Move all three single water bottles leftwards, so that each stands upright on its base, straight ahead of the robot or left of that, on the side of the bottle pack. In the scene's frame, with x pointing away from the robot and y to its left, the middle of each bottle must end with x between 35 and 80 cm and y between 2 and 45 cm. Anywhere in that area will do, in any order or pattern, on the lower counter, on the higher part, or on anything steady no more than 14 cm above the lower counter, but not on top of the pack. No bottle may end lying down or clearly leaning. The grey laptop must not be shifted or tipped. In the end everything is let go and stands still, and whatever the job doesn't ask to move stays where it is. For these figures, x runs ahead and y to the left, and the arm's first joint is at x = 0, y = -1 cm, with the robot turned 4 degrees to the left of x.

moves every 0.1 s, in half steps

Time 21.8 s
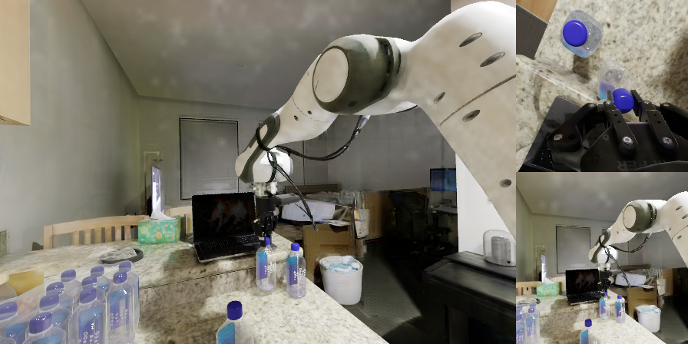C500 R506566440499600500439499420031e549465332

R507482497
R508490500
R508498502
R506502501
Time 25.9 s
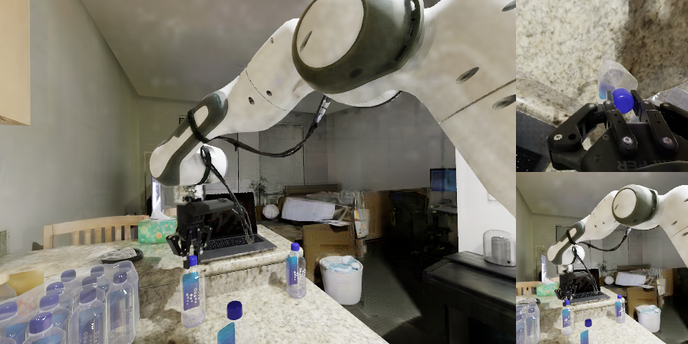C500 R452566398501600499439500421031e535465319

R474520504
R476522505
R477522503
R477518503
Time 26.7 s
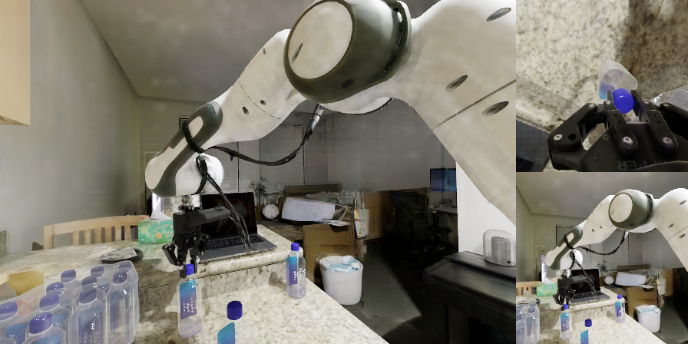C500 R450571398502600499439501421031e532467320

R486510505
R487508503
R487508503
R487508503
R487508503
R489508504
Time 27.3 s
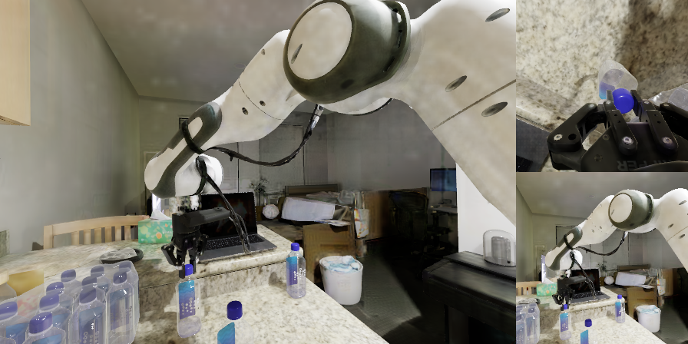C500 R449571398501600500439501421031e532468320

R491508502
R495508503
R497508503
R500508502
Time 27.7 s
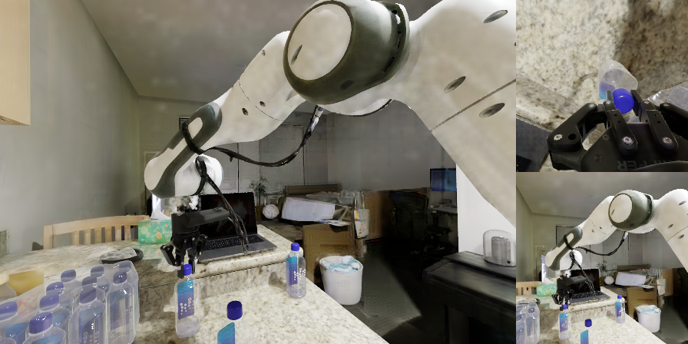C500 R449572398500600500439500421031e532468321

R500506502
R500506502
R500506502
R500506500
R500506500
R500506500
R500506500
R500506500
R502506500500500500534
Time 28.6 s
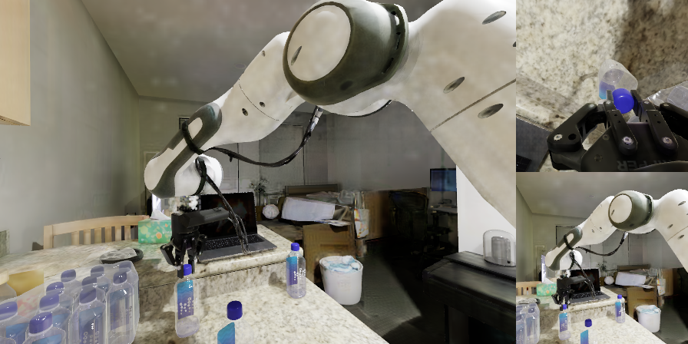C500 R448572399500600500439500421031e532468321

R502506500500500500534
R502506500500500500533
R502500500500500500524
R502486500500500500515
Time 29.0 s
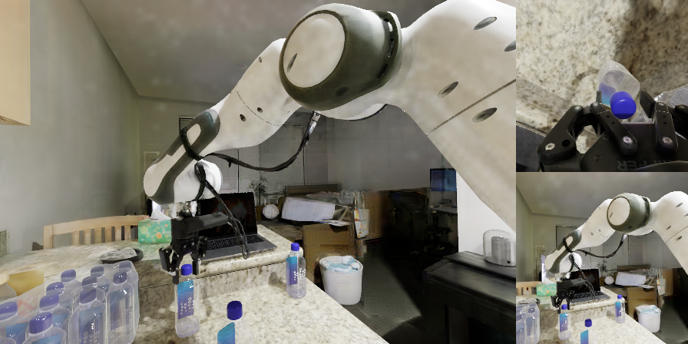C500 R448575399501600500439500421059e531469322

R502478500500500500506
R502480499
R505484495
R508490494
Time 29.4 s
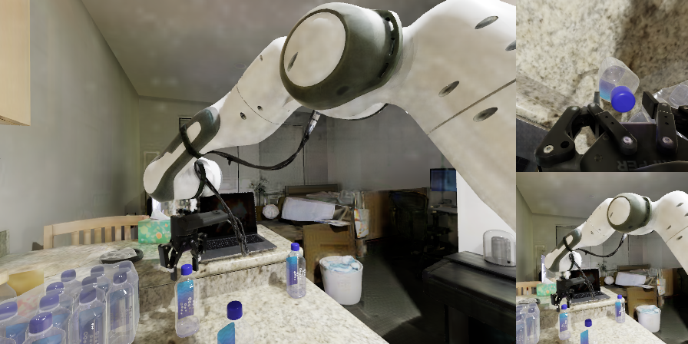C500 R447573399500600501439500421065e531469321

R510494492
R510498494
R507500496
R505502497
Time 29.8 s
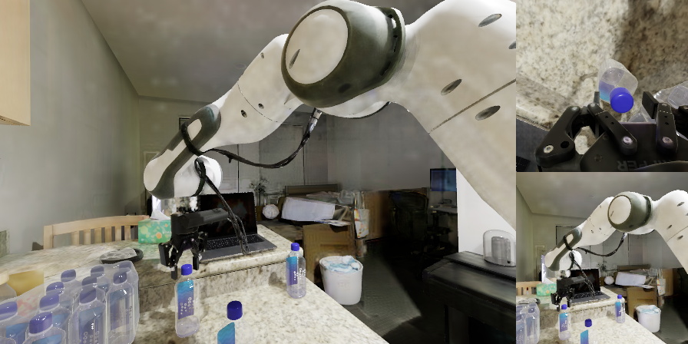C500 R448572399500600500439500421065e532468321

R504478499
R504452499
R509426504
R515408508
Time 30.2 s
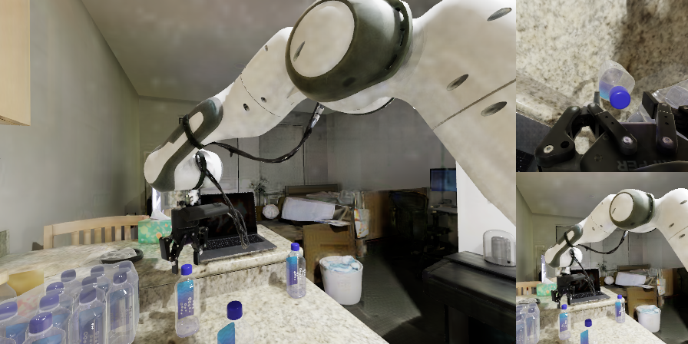C500 R449566398501600499439500421065e534467320

R534416520
R550432530
R567460539
R579484541
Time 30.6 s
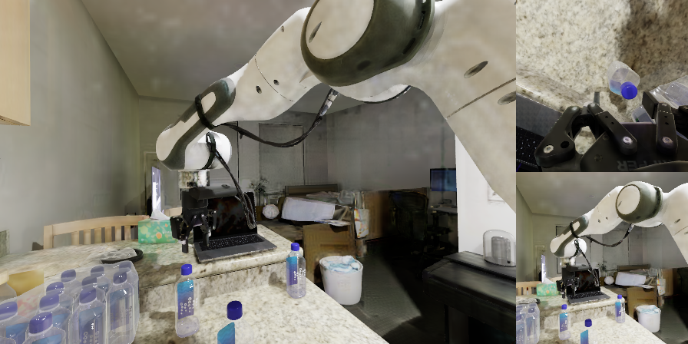C500 R456555403501600500437500422065e539463319

R585500541
R588508537
R586506537501494502500
R584504536501494504500
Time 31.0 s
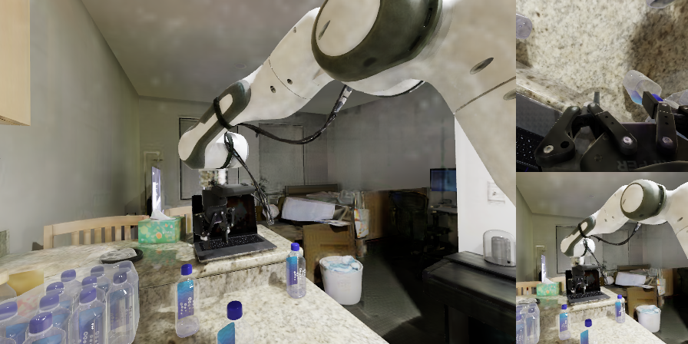C500 R470556409502600499437500422065e543461320

R581504538503494505500
R579504539503494505500
R577504541503494505500
R577504541505494505500
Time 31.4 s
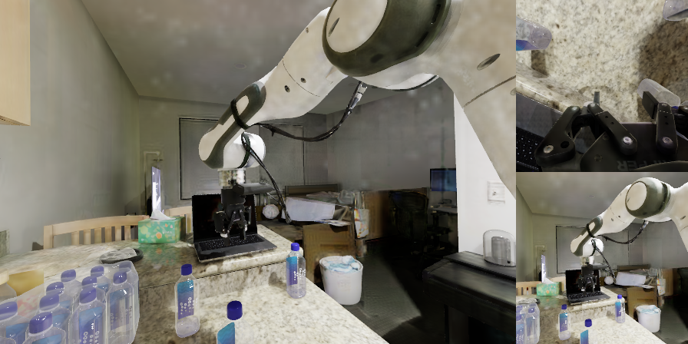C500 R483556415503600498437500422065e548459320

R576504543505494505500
R576506543505496505500
R578504543503496505500
R578504545503494505500
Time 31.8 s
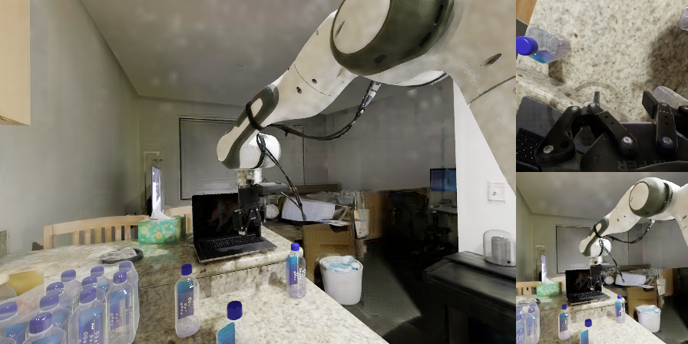C500 R496556421503600498437500422065e551458321

R576504545504494507500
R576506545504494507500
R574506544504496507500
R572506544503496507500
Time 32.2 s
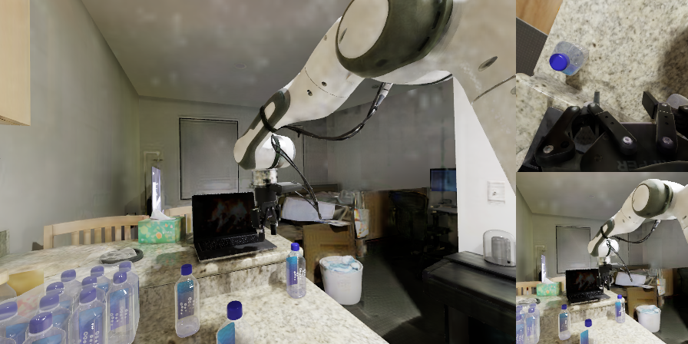C500 R508556426503600498438501422065e554457322

R571508546503496507500
R569510545504496507500
R564512544504496507500
R554512542504496509500
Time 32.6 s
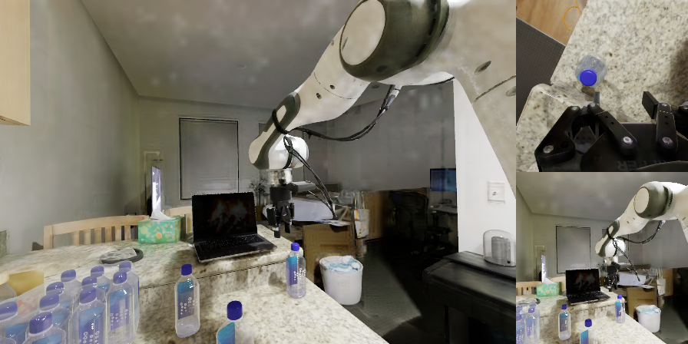C500 R523556432504600498437501422065e557457323

R542512539502496509500
R519512531502496509500
R511512529504496509500
R506514528504496507500
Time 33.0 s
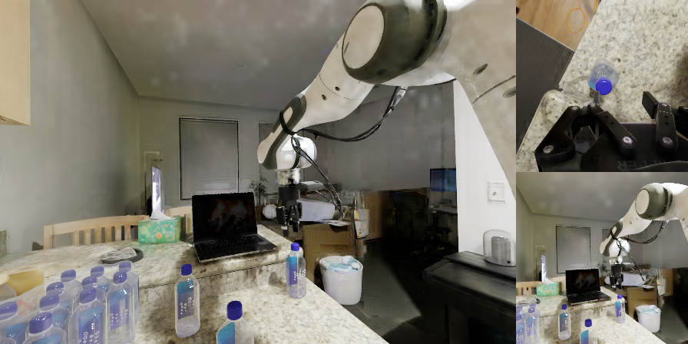C500 R529556434504600498438501422065e559457324

R505514530504496507500
R507514530504496507500
R507514530504496509500
R505514530504496509500
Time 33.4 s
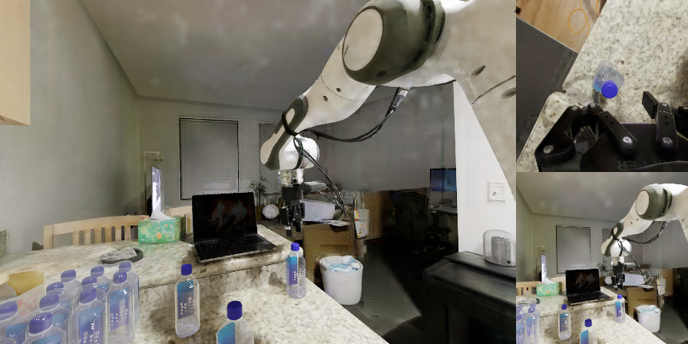C500 R532557436504600498438501422065e559457325

R505514530504496509500
R503512531504496507500
R497512528504498507500
R492510527504498507500
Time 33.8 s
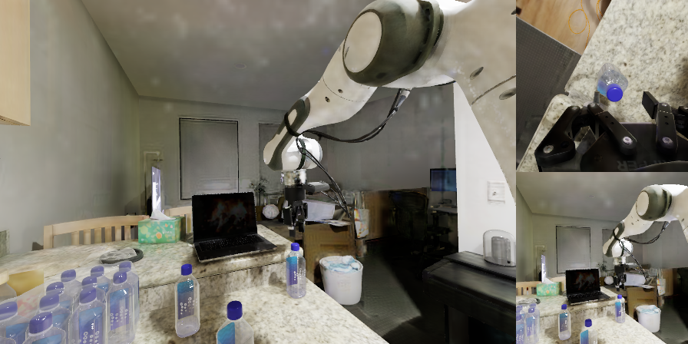C500 R534557436503600498438501421065e560457325

R488510526504498507500
R486510525504496507500
R486510525504496507500
R486510525504496507500
R489510522503498507500
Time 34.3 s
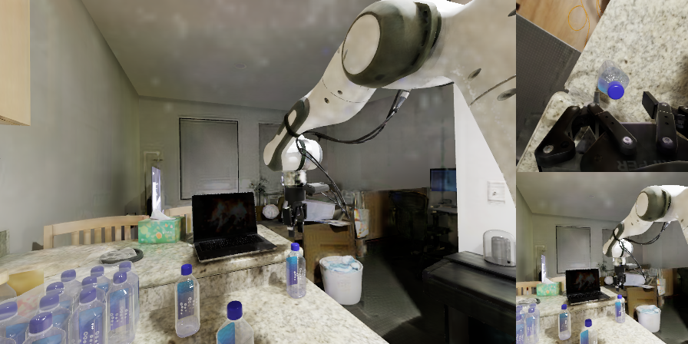C500 R534558438501600499439500421065e559458326

R494506517
R495502511
R497498505
hold
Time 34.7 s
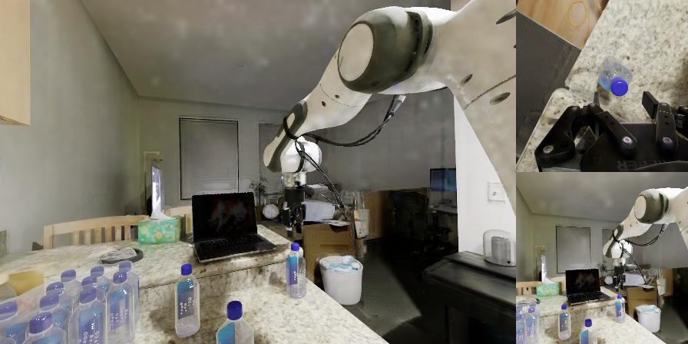C500 R533559440500600500439500421065e558459327

R499496498
R499498496
R501500494
R501500494
R501500494
R501500494
R501500494
R501500494
R497524493
R494548492
R493568494
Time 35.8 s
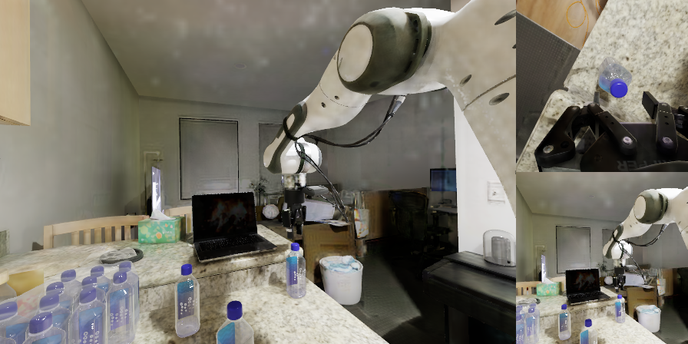C500 R533561439500600499439499421065e558459328

R492580500
R493564503
R493550504
R493536504
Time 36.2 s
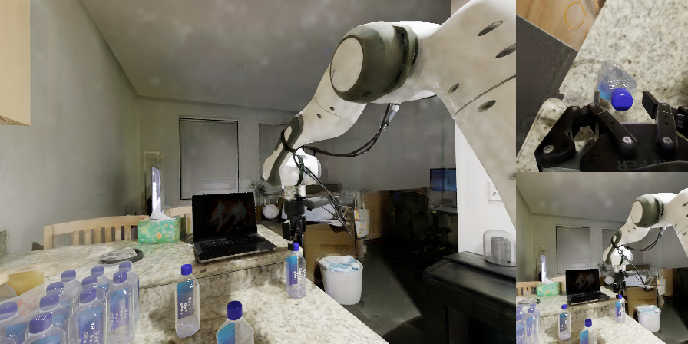C500 R533570439500600498439499421065e556461330

R493520504
R493512503
R493508503504498501460
R493506503504498501460
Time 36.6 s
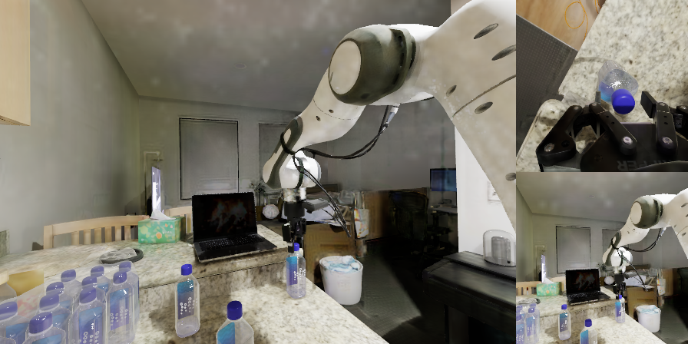C500 R533572439500600499439499421056e556462331

R493506503504498501460
R493504503504498501460
R494504501502500500460
R496502499502500500469
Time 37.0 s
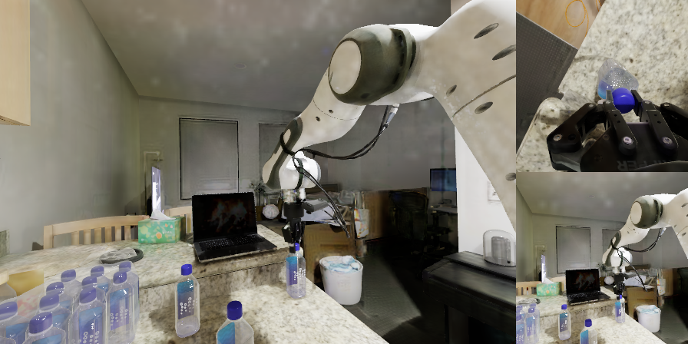C500 R532572439500600500439500421032e556462331

R498502500500500500469
R498502500500500500469
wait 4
R500490498
R500478498
R502456499
R502434499
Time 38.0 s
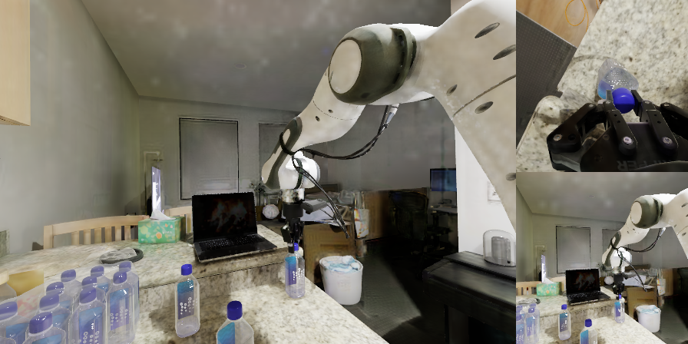C500 R531572439500600500439500420032e556461330

R506434499
R509438498
R511448498
R513458499
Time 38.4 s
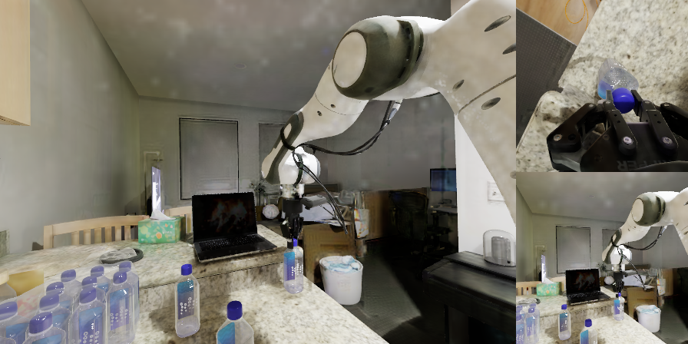C500 R530568439498600501440500420032e557460329

R513464499
R513466499
R512468501
R512476503
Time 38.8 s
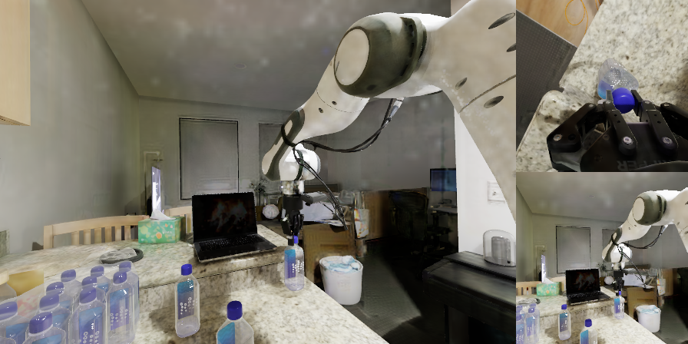C500 R531565439499600500440499420032e557460329

R508486502
R504498501
R502506500
R500508502
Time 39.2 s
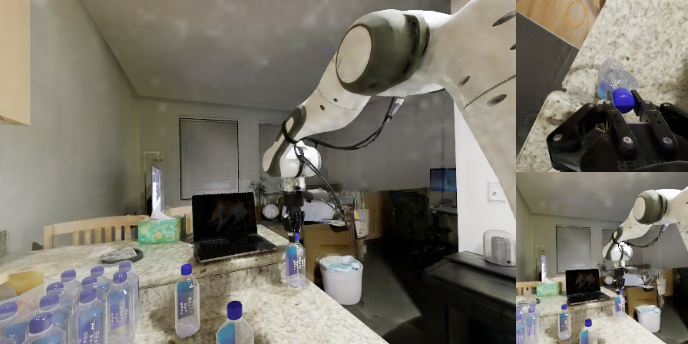C500 R532563439500600500439500421032e558459328

R498508501
R498508501
R498506501
R498506501
R498504501
hold
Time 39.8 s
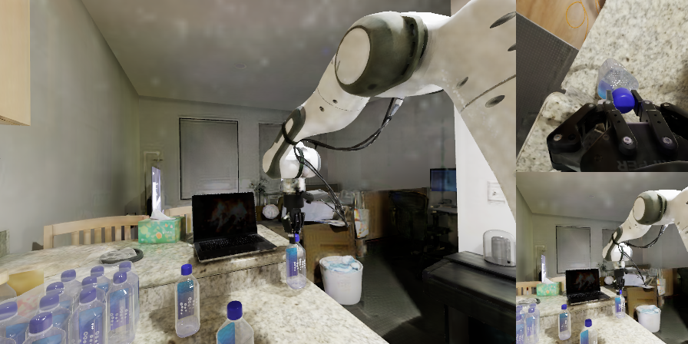C500 R532564439500600499439499421032e558460328

R497500503
R499498504
R499498504
R499498504
R499498504
R484496490
R469496474
R453492456
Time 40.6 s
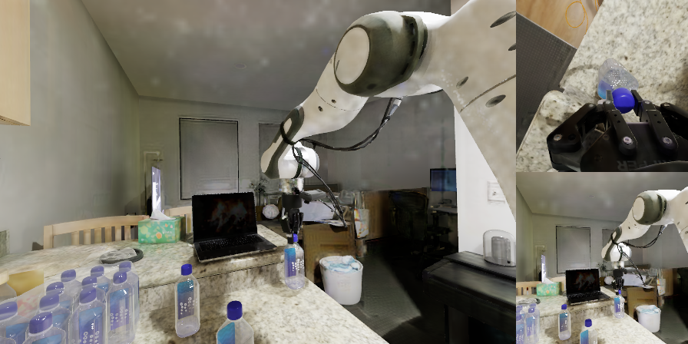C500 R530564438500600499439500421032e557459328

R443490439
R438488426
R439486418
R440486414
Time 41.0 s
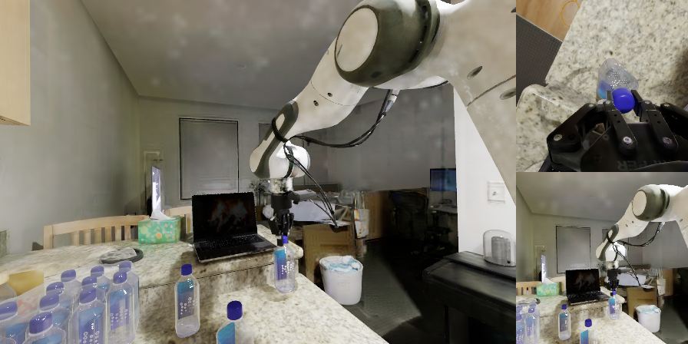C500 R521563432501600499439500421032e555458324

R442486414
R442488414
R442490414
R442492414
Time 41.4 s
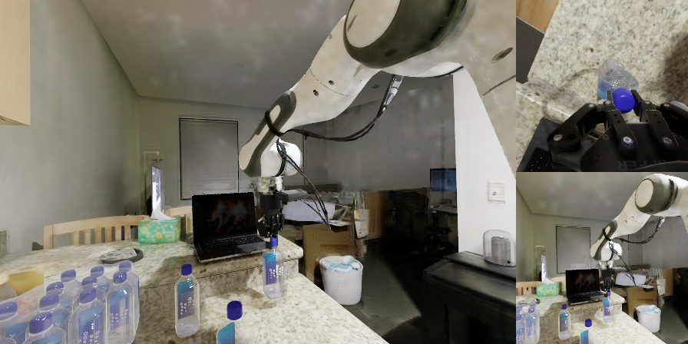C500 R511562422501600499439500421032e556455319

R442492414
R444494415
R444494417
R444496417
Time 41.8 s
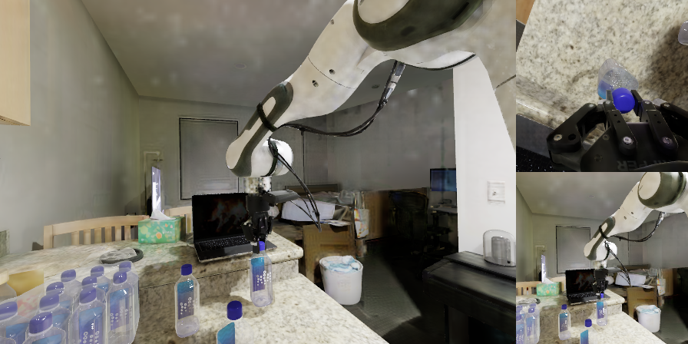C500 R499561411501600499439500421032e556453314

R443496419
R445498419
R445498419
R445500419
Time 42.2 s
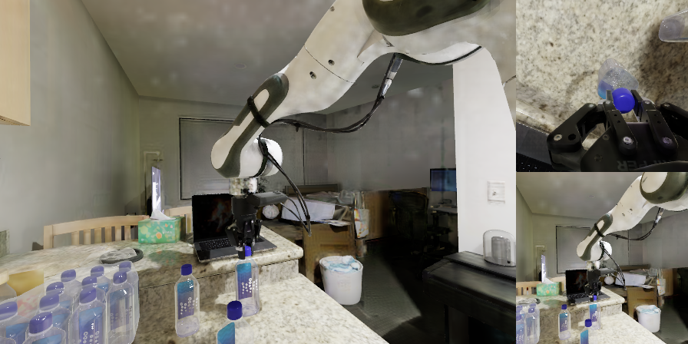C500 R489561401501600499439500421032e555452311

R445502421
R445502421
R447504422
R447506422
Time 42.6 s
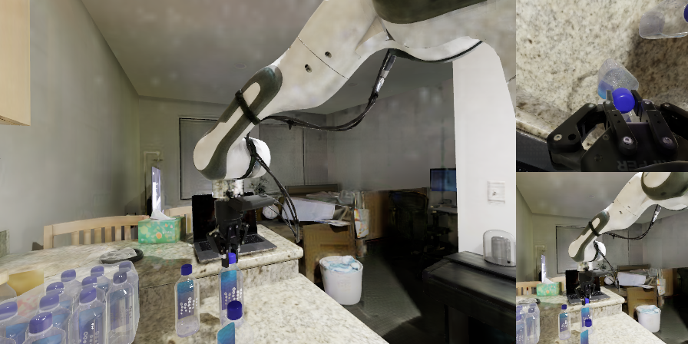C500 R479562391501600499439500421032e554452309

R448506424
R453512429
R459516437
R469518447
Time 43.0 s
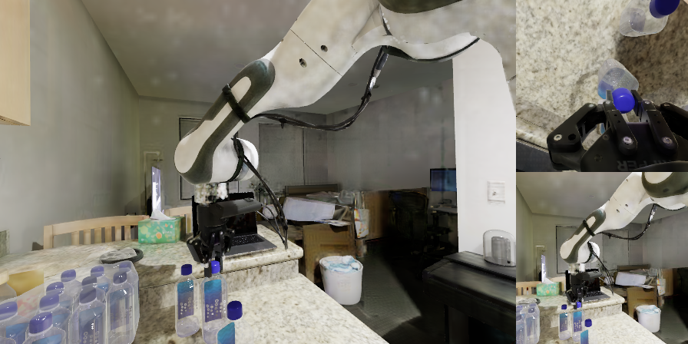C500 R471564381500600499439499421032e552452307

R484516465
R491522477
R495526485
R497530485
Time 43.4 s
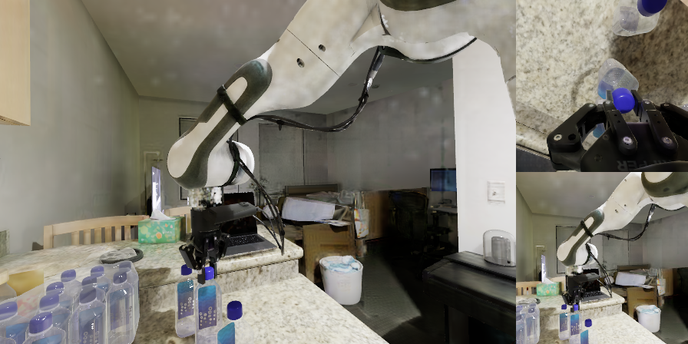C500 R468566379500600499439500421032e551452307

R497530485
R495526485
R497524485
R501524488
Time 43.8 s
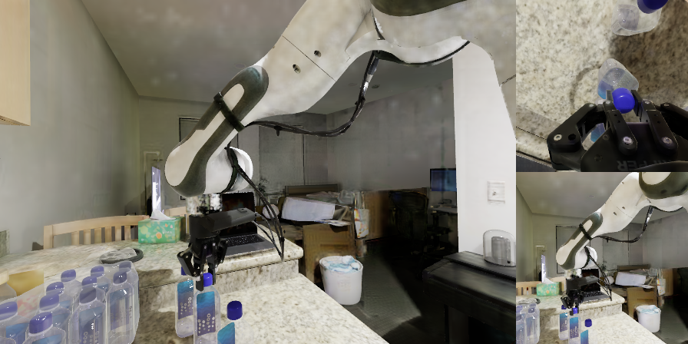C500 R467569378500600499439500421032e550453308

R502524490
R502520490
R502514490
R502508490
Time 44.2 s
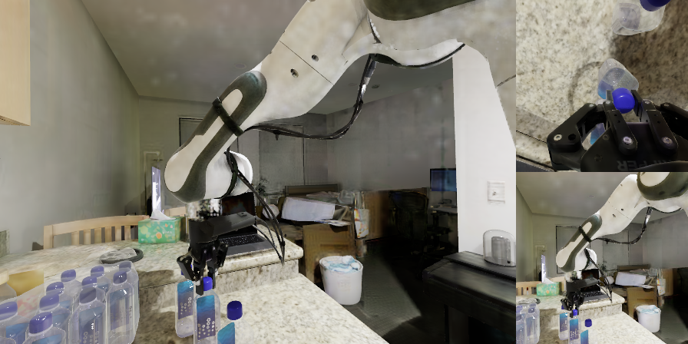C500 R467572378501600500439500421032e549454308

R503506488
R503504488
R504504491
R506502493
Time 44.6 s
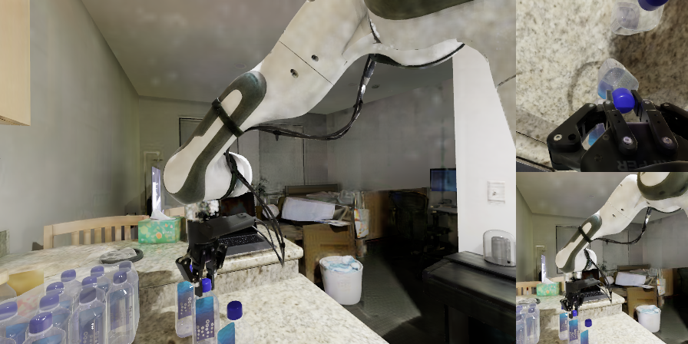C500 R467572377500600500439500421032e549454308

R507502496
R507502496
R507502497
R505502497
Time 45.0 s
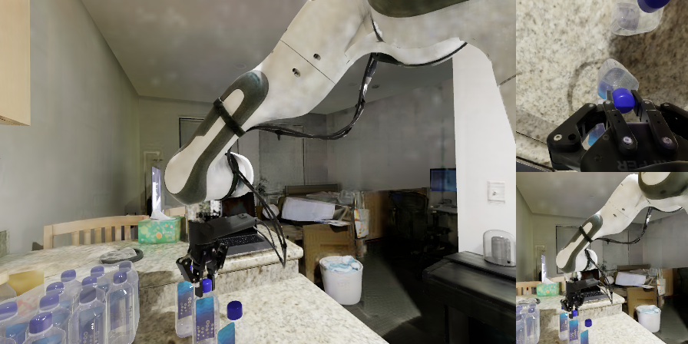C500 R467572377500600500439500421032e550453308

R505502497
hold
hold
R502502500500500500533
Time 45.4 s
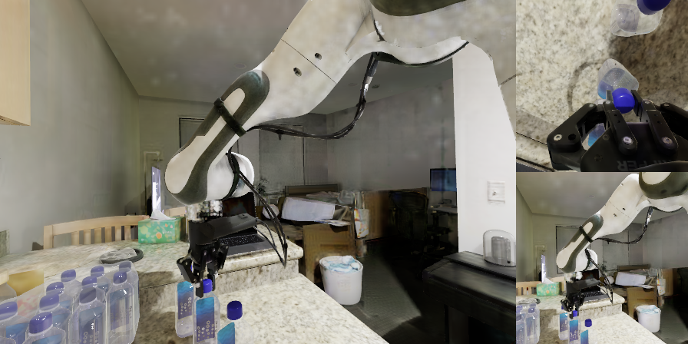C500 R468572376500600500439500421032e550453308

R502502500500500500533
R502502500500500500533
R500500502500500500524
R498498501500500500515
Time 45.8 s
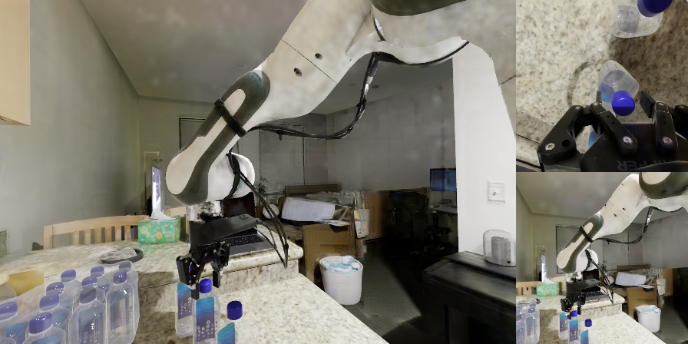C500 R468572376500600500439500421062e550453308

R497498503500500500506
R497498503
hold
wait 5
R498482501500500500505
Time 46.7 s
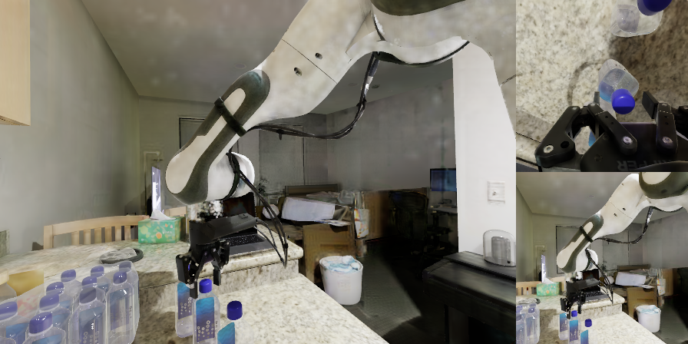C500 R468572377500600500439500421066e550453307

R500464500500500500505
R500432498500500498511
R505404495499500498507
R508384494499500498512
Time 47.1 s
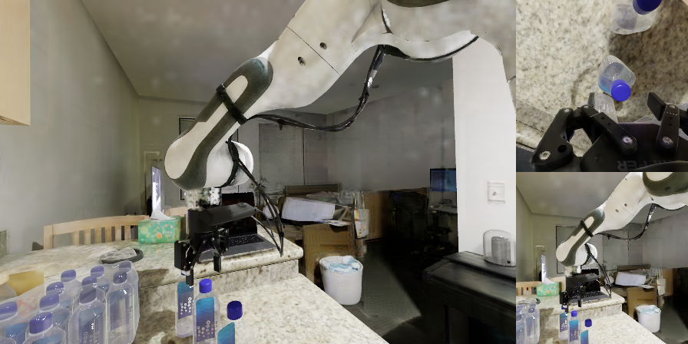C500 R467563377499600501439500421078e553452306

R508376494499500498507
R508392492499500498512
R508408494499500498507
R506446493497500497505
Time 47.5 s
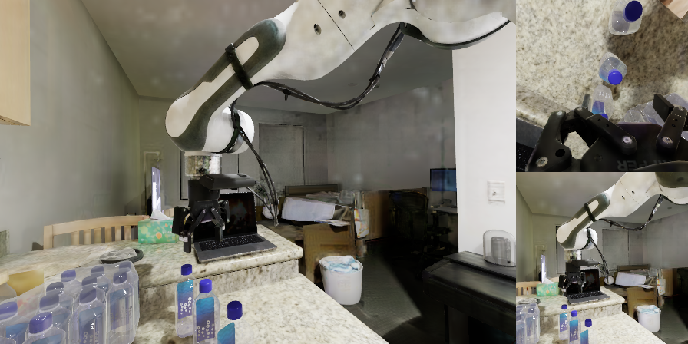C500 R467546377498600501439500420090e558449302

R505476495
R505496495
R503506495
R503506495
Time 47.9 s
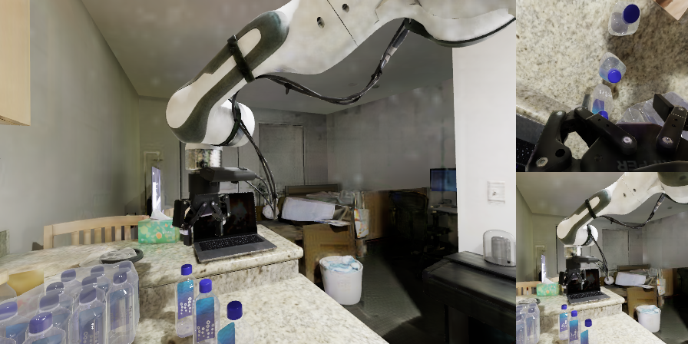C500 R467544377499600501439500420090e559449302

R503506495
R501504496
R498504500
R496502501
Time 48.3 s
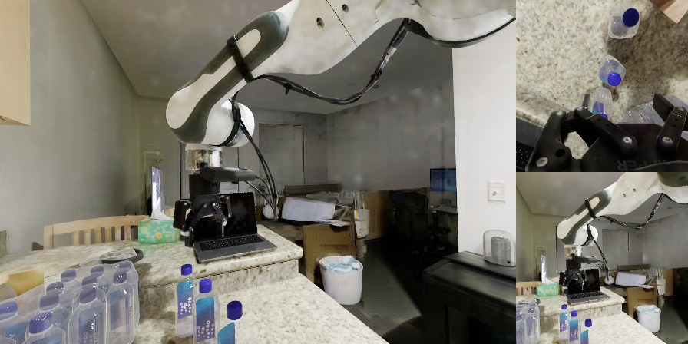C500 R468545376500600500439500420090e558449302

R496502501
hold
hold
hold
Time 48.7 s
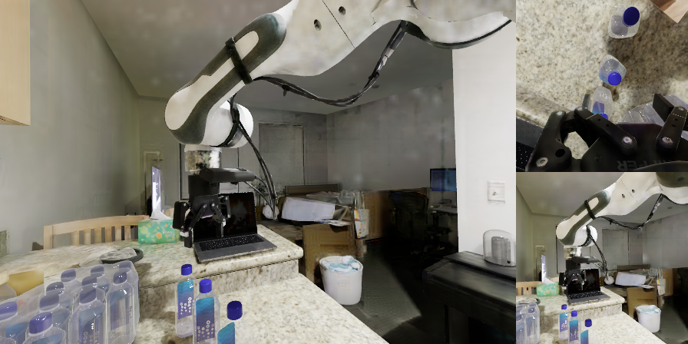C500 R468545377500600500439500420090e558449302

hold
hold
hold
hold
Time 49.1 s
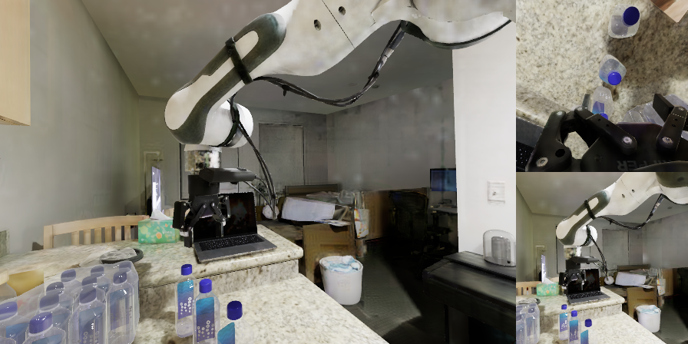C500 R468545377500600500439500420090e558449302

hold
hold
hold
hold
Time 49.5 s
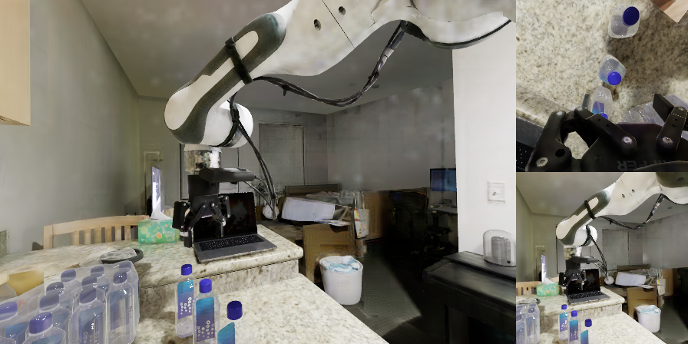C500 R468545377500600500439500420090e558449302

hold
hold
hold
hold
